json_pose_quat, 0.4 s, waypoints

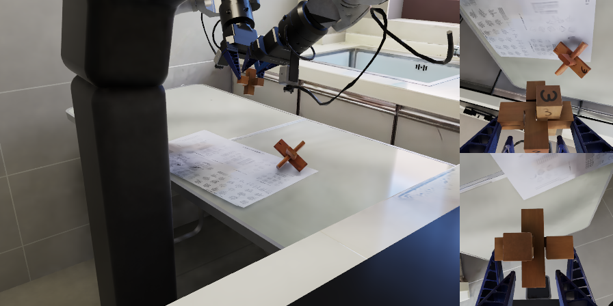R 318 63 223, -14 73 -67, -96 6 26, 39. L 313 62 204, -25 -62 -74, 96 -6 -27, 64. Camera -344 -830 451, 52 77 -38, 83 -56 0
{"right": {"position": [0.318, 0.063, 0.223], "rotation": [0.199, -0.585, 0.701, 0.355], "gripper": 0.039}, "left": {"position": [0.313, 0.062, 0.204], "rotation": [0.135, 0.649, 0.670, -0.333], "gripper": 0.064}}

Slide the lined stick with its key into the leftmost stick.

{"right": {"position": [0.320, 0.048, 0.220], "rotation": [0.264, -0.548, 0.680, 0.410]}, "left": {"gripper": 0.024}}
